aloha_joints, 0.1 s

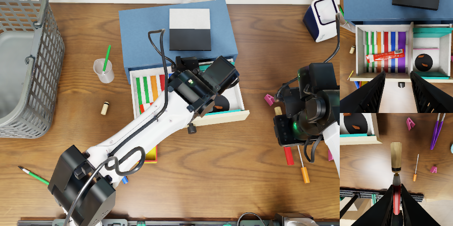R joints 1 77 71 -80 -1 -6, 227 -241 190, 8 0 -100, 14 -99 1, 14. L joints -45 107 94 -63 -19 -50, 328 -2 175, 40 6 -91, 13 -99 -1, 50. Camera 33 39 898, 33 0 -94, 0 -100 0
[-0.794, 1.868, 1.648, -1.091, -0.326, -0.875, 0.51, 0.010, 1.341, 1.237, -1.389, -0.014, -0.098, 0.15]

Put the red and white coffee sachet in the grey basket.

[-0.731, 1.887, 1.654, -1.104, -0.241, -0.545, 0.52, 0.010, 1.341, 1.237, -1.389, -0.014, -0.098, 0.00]
